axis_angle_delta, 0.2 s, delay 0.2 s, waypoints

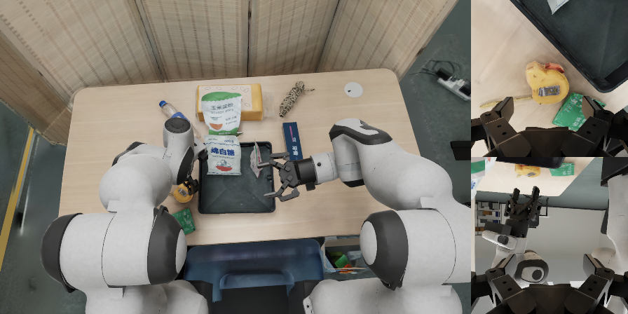R 345 -21 242, -17 98 -13, -98 -18 -5, 85. L 383 249 90, -20 11 -97, -69 -72 6, 85. Camera 34 48 1194, 38 1 -93, 0 -100 -1

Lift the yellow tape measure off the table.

right position: 0.0 0.1 1.7; rotation: 0.69 0.30 -0.65 9.3; gripper: 8.5
left position: -0.6 0.2 -0.8; rotation: 0.91 -0.41 0.03 3.4; gripper: 8.5
